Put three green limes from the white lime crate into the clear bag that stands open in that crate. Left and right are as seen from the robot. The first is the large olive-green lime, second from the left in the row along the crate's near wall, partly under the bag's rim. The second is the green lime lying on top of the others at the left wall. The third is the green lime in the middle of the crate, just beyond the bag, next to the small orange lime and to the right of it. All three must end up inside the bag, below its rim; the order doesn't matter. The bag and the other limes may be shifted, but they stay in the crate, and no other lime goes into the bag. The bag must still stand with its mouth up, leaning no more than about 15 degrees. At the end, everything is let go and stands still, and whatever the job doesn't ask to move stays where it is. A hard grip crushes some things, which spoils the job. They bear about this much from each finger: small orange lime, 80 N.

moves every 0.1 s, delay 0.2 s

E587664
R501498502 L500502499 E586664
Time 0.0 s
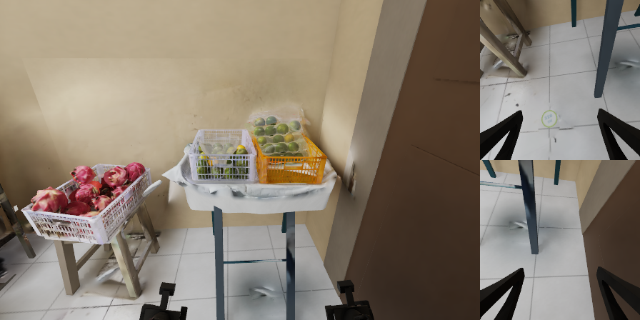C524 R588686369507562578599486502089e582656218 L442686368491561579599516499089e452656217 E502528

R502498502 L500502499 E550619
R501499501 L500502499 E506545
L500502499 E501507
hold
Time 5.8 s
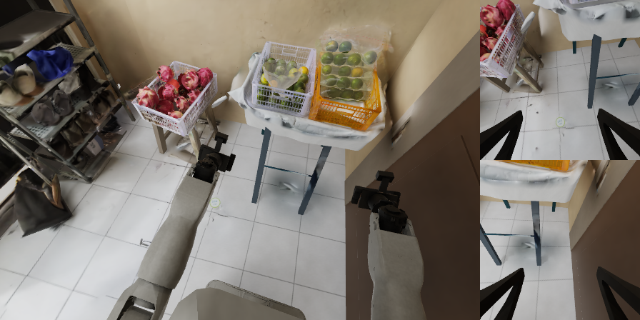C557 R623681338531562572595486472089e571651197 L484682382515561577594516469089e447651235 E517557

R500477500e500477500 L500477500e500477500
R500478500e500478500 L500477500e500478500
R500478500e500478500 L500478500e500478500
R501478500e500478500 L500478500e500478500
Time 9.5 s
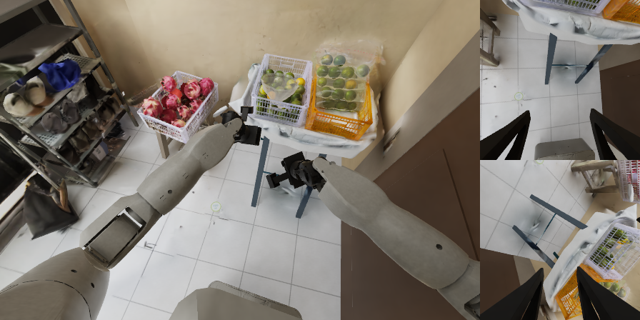C557 R544668354490586550450453573040e622618246 L515669392533586538593477471071e431634285 E517557

R480490512500456475500e496468541 L506492507497499499500
R487490511501470484500e497477529 L505499501496499499500e494487514
R492490509501486493500 L506499500497500499500e489484516
R498494505501496498500 L499494505
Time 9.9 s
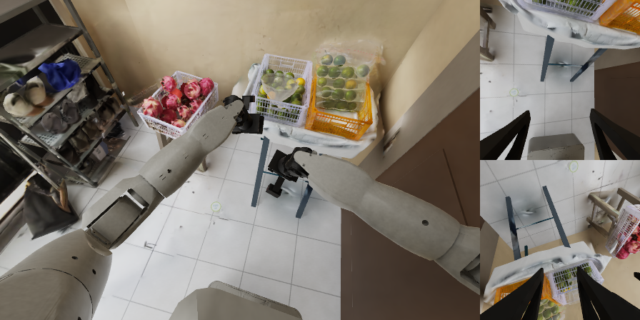C557 R537667355491590543410474536040e622610257 L518665395534587534593474474071e431629292 E517557

L491490512
R500501498 L495496506
hold
L499502499
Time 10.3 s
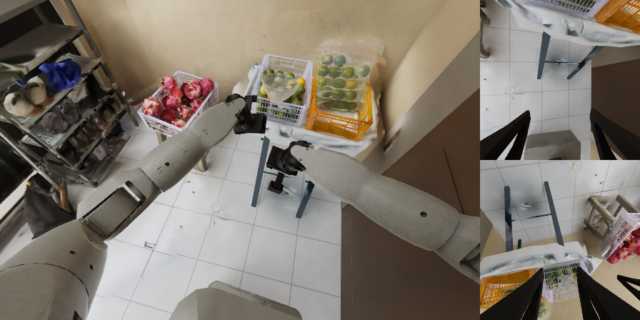C557 R536665357492589544407477529040e621607261 L519664395536587533592472474071e429626296 E517557

hold
hold
hold
hold
hold
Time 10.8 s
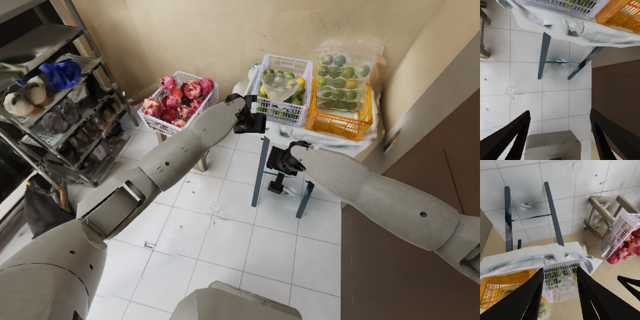C557 R536665357492590544407477529040e621607261 L519664396536587533593472474071e429626296 E517557

hold
B505501500
B510502499
B515503498
B518504498
L500498501 B519505498
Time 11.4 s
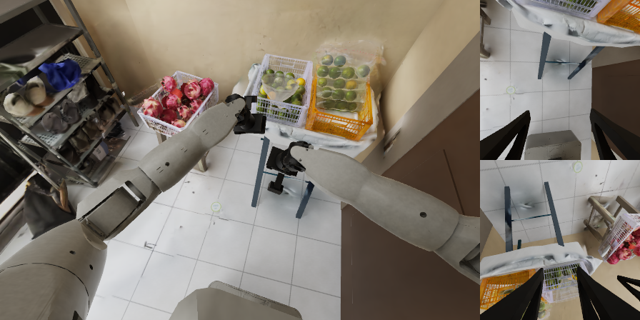C557 R536665357492590544407478529040e621607261 L519665395535588533593472474071e429626296 E517557

L500498501 B519505497
L500498501 B519505497
B519505497
B519505497
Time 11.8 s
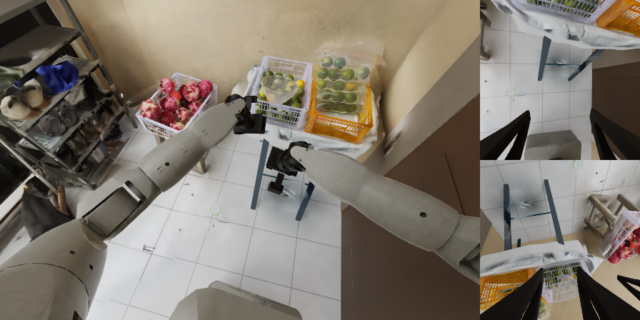C557 R536665357492590544407478529040e621607261 L519665395535588533593472474071e429626296 E517557

B519505497
B519505498
B519505498
B519505497
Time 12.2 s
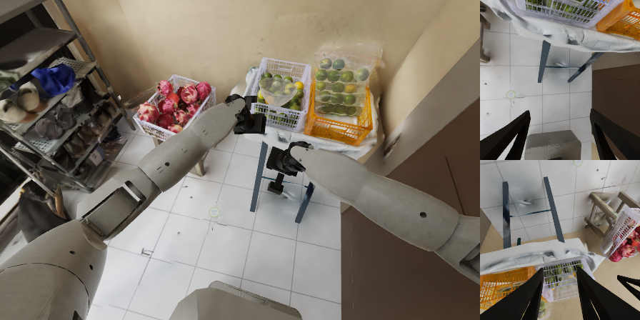C557 R536665357492590544407478529040e621607261 L519665395535588533593472474071e429626296 E517557

B519505497
B519506497
B519506497
B519505497
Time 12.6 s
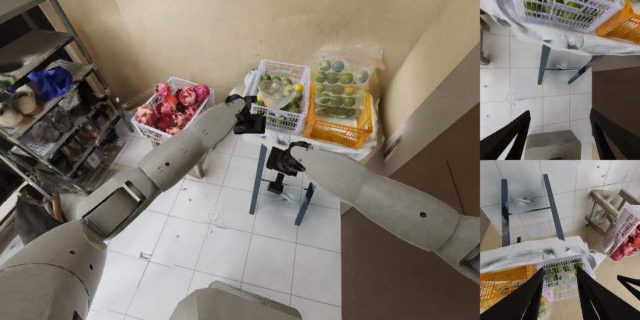C557 R536665357492590544407478529040e621607261 L519665395535588533593472474071e429626296 E517557

B519505497
B519505498
B519505498
B519505497
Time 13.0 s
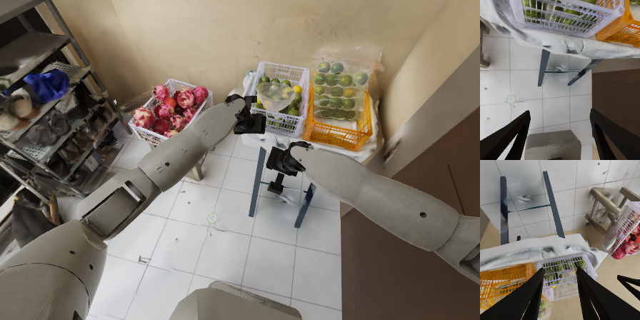C557 R536665357492590544407478529040e621607261 L519665395535588533593472474071e429626296 E517557

B519505497
B519505497
B519505497
B519505498
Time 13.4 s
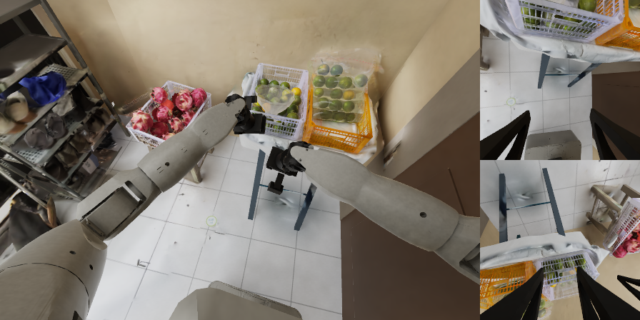C557 R536665357492590544407478529040e621607261 L519665395535588533593472474071e429626296 E517557

B518505498
B518505497
B518505497
B519505497
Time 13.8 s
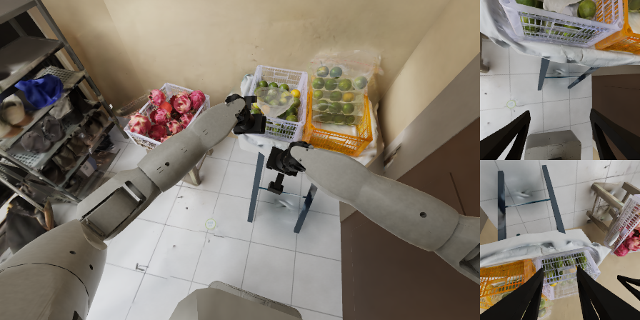C557 R536665357492590544407478529040e621607261 L519665395535588533593472474071e429626296 E517557

B519505497
B519505497
B519505497
B519505497
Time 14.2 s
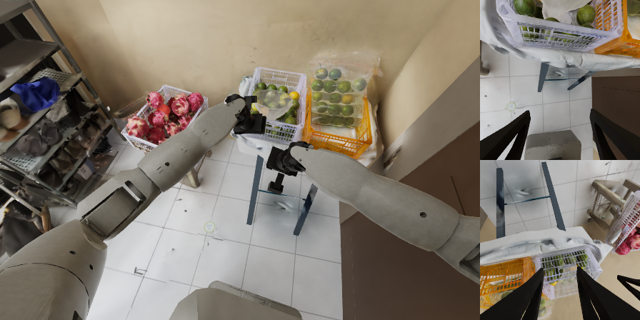C557 R536665357492590544407478529040e621607261 L519665395535588533593472474071e429626296 E517557

B519505498
B519505498
B519505497
B519505497
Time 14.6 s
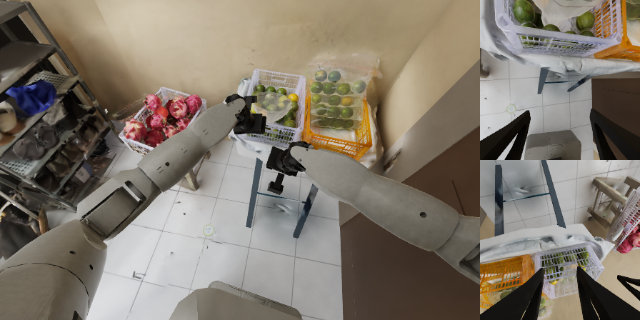C557 R536665357492590544407478529040e621607261 L519665395535588533593472474071e429626296 E517557

B519505497
B519505497
B519506497
B519506497
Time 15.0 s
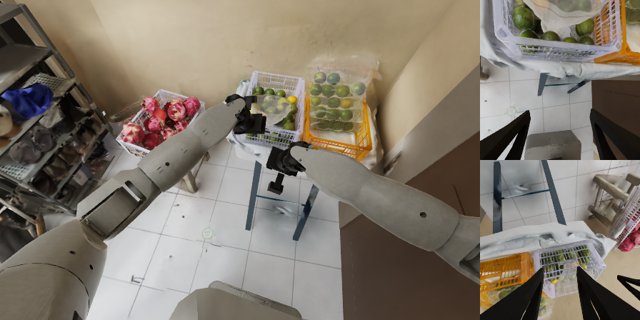C557 R536665357492590544407478529040e621607261 L519665395535588533593472474071e429626296 E517557

B519505498
B519505498
B519505497
B519505497
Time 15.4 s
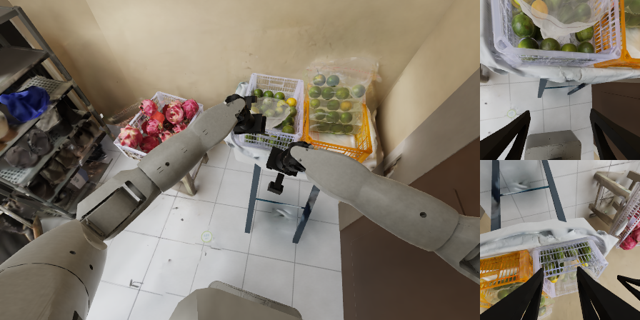C557 R536665357492590544407478529040e621607261 L519665395535588533593472474071e429626296 E517557

B519505497
B519505497
B519505497
B519505498
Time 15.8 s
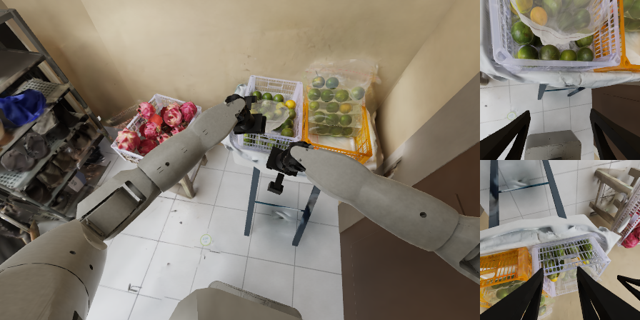C557 R536665357492590544407478529040e621607261 L519665395535588533593472474071e429626296 E517557

B519505498
B519505497
B519505497
B519505497
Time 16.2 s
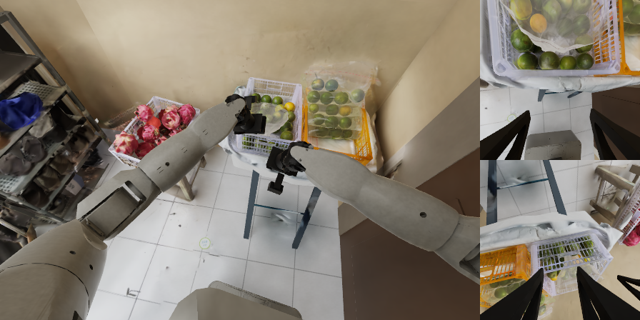C557 R536665357492590544407478529040e621607261 L519665395535588533593472474071e429626296 E517557

B519505497
B519505497
B518505497
B518505498
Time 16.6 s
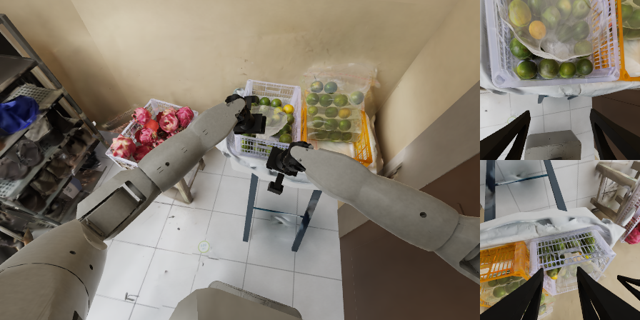C557 R536665357492590544407478529040e621607261 L519665395535588533593472474071e429626296 E517557

B518505498
B519505497
B519506497
B519506497
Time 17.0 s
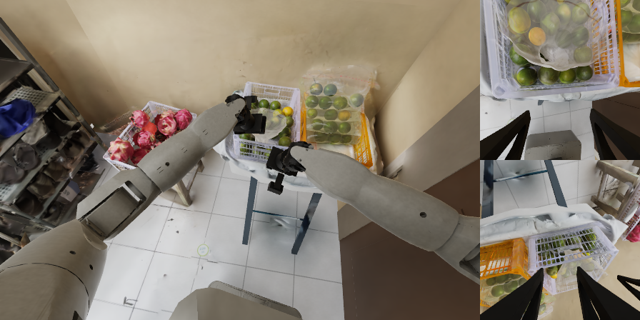C557 R536665357492590544407478529040e621607261 L519665395535588533593472474071e429626296 E517557

B519506497
B519505498
B519505497
B519505497
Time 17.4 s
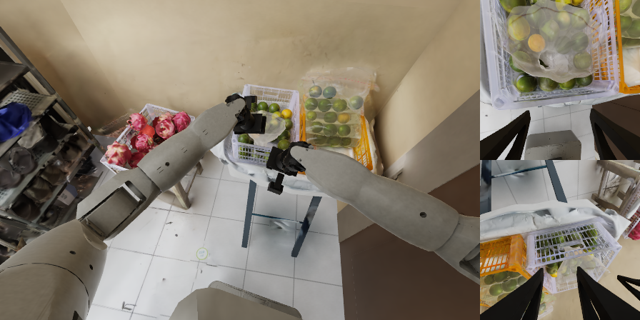C557 R536665357492590544407478529040e621607261 L519665395535588533593472474071e429626296 E517557

B519505497
B519505497
B519505498
B519505498
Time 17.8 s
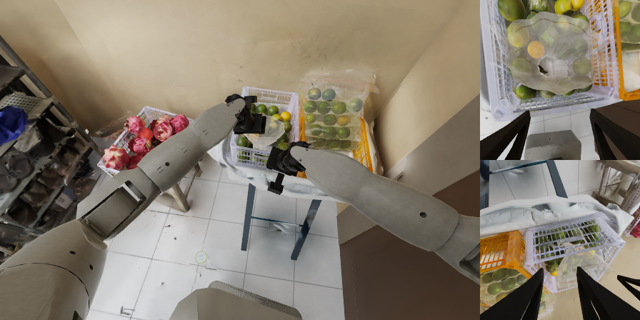C557 R536665357492590544407478529040e621607261 L519665395535588533593472474071e429626296 E517557

B519505497
B519505497
B519505497
B519505497
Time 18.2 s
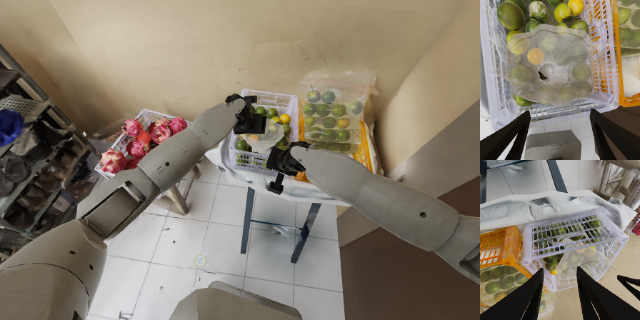C557 R536665357492590544407478529040e621607261 L519665395535588533593472474071e429626296 E517557

B519505497
B518505497
B518505498
B518505497
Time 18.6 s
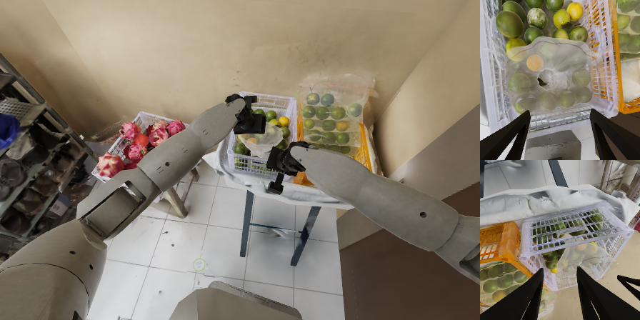C557 R536665357492590544407478529040e621607261 L519665395535588533593472474071e429626296 E517557

B519505497
B519505497
B519505497
B519505498
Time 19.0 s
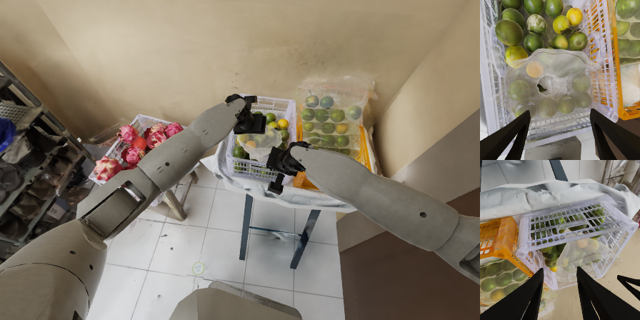C557 R536665357492590544407478529040e621607261 L519665395535588533593472474071e429626296 E517557

B519505498
B519506497
B519506497
B519506497
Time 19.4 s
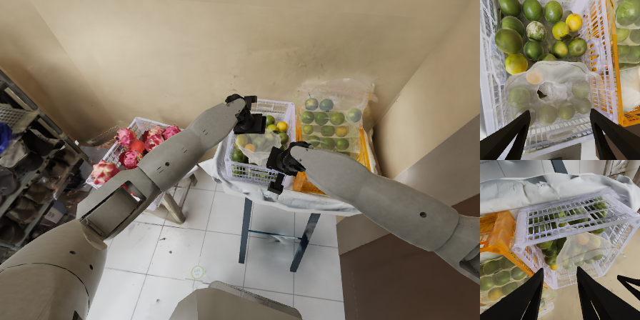C557 R536665357492590544407478529040e621607261 L519665395535588533593472474071e429626296 E517557

B519505497
B519505497
B519505498
B519505498
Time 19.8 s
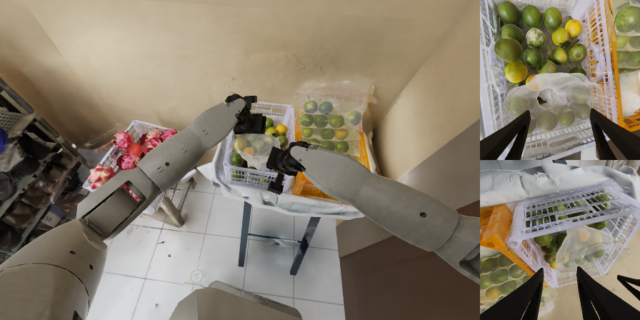C557 R536665357492590544407478529040e621607261 L519665395535588533593472474071e429626296 E517557

B519505497
B519505497
B518505497
B518505497
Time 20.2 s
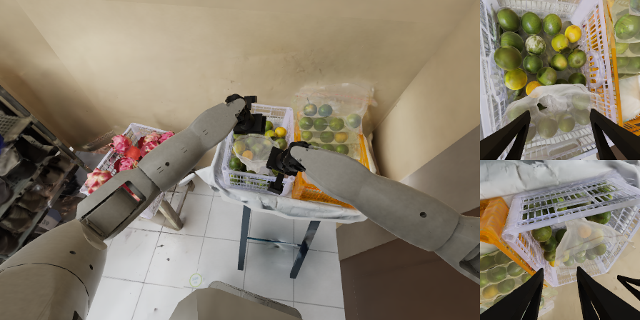C557 R536665357492590544407478529040e621607261 L519665395535588533593472474071e429626296 E517557

B518505497
B519505497
B519505498
B519505498
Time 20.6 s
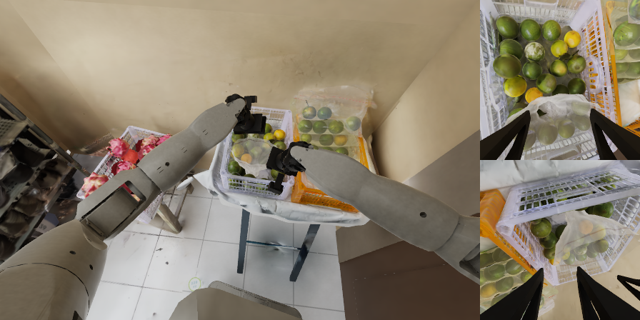C557 R536665357492590544407478529040e621607261 L519665395535588533593472474071e429626296 E517557

B519505497
B519505497
B519505497
B514504498
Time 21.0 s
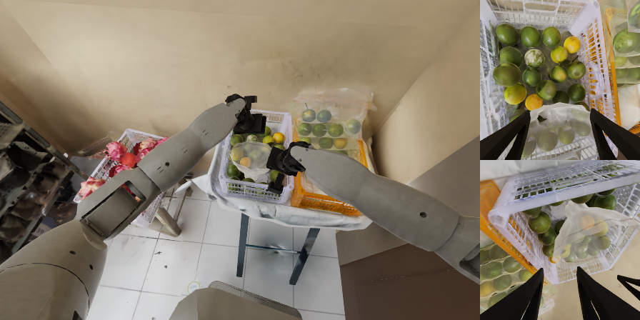C557 R536665357492590544407478529040e621607261 L519665395535588533593472474071e429626296 E517557

B509503499
B505502500
hold
hold
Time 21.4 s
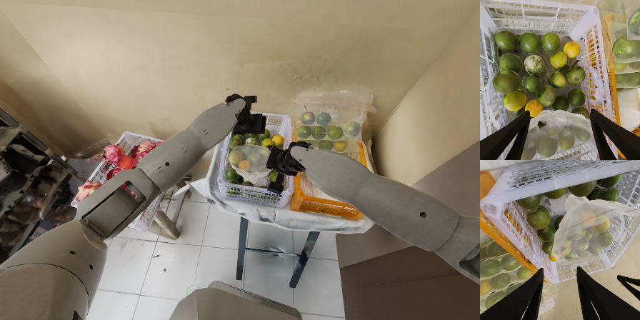C557 R536665357492590544407478529040e621607261 L519665395535588533593472474071e429626296 E517557

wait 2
R500504503
R501509506
R503518511499501499500 Le487486510
R502524513 Le483481513
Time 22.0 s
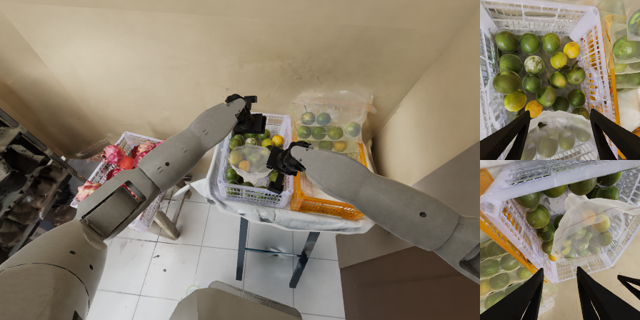C557 R537666359492589544407477529040e620608261 L519665395535588533593472474071e428625296 E517557

R500526513 L495494505
R500525512500501500500 L494491508
R499523511 L501500498e486481513
R498521509 L503506494e483478514
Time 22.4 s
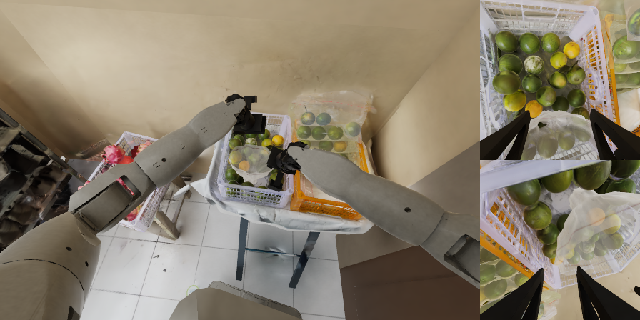C557 R538675364493590544407478530040e617609263 L518664396535587533593473474071e426622299 E517557

R496518508
R496517507 L494492508
R496514505 L499497502e487479514
R495510503 L503504495e486477515
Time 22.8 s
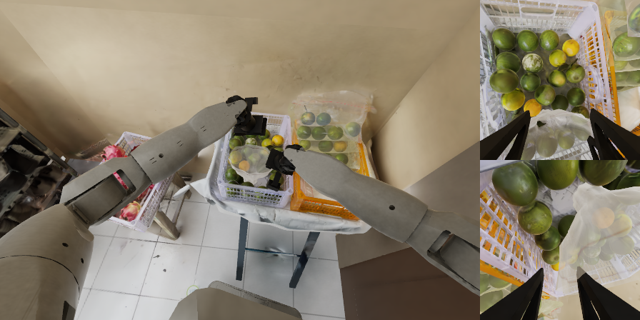C557 R539683368493590544408478531040e613611264 L519664395535588533593472474071e422618302 E517557

R496505501 L498500499
R497501500 L496494506
R498500500500500500460
R499500499500500500460 L502505495
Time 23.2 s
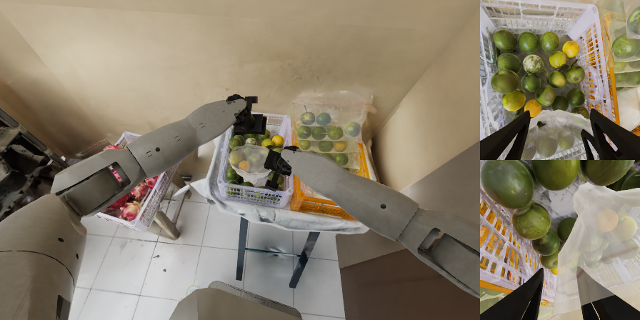C557 R538686369493590544408478531040e610612265 L519664396536588533592472474071e420614305 E517557

R499500499500500500475 L501504496
R500500498499499499492
R500501498499500500492
R500501498499500500492
